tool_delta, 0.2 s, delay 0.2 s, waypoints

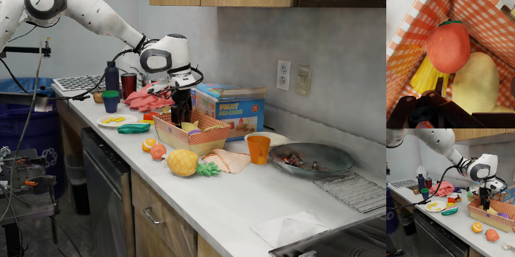R -37 450 1443, 6 99 9, 35 -10 93, 82. Camera 508, 0 30 95, 100 0 0

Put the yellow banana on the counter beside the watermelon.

R496501502497499498499
